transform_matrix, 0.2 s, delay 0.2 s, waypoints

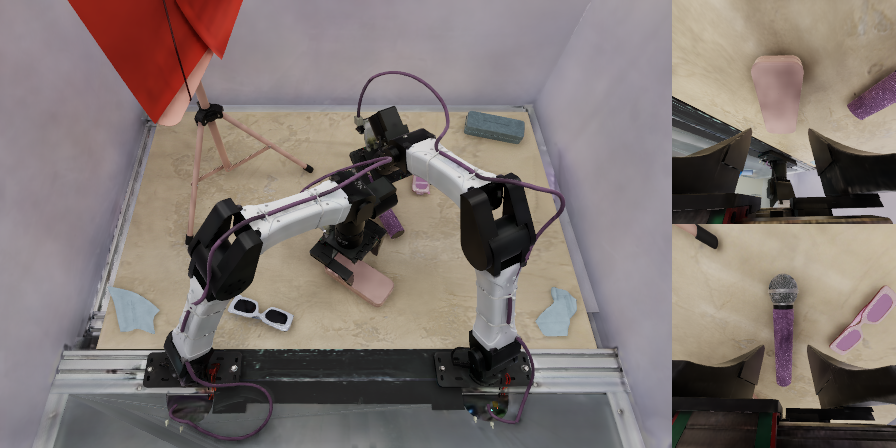R 432 -100 84, 44 20 -87, 43 -90 1, 71. L 212 -49 80, -2 1 -100, 79 -61 -2, 88. Camera -165 8 944, 49 0 -87, 0 -100 0
right matrix: 0.787 0.430 0.443 0.432 0.378 -0.903 0.204 -0.100 0.488 0.008 -0.873 0.084; gripper: 0.071
left matrix: 0.611 0.791 -0.019 0.212 0.791 -0.611 0.012 -0.049 -0.001 -0.022 -1.000 0.080; gripper: 0.088

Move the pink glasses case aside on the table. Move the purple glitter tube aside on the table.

right matrix: 0.790 0.423 0.444 0.429 0.372 -0.906 0.201 -0.095 0.487 0.006 -0.873 0.022; gripper: 0.070
left matrix: 0.605 0.796 -0.011 0.208 0.796 -0.605 0.016 -0.049 0.006 -0.018 -1.000 0.019
